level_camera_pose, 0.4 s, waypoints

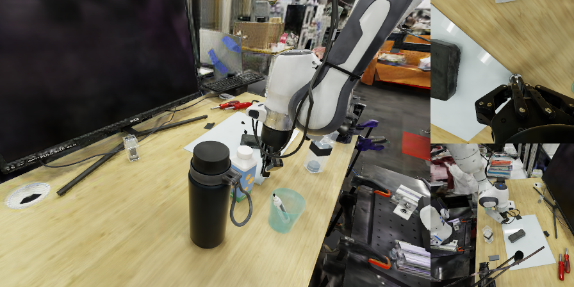R 176 429 503, -1 100 0, 10 0 -99, 9. Camera 448, 3 55 83, 100 -5 0
R544607376499600500510500401009

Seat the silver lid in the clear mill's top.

R553580378500600500510500401000
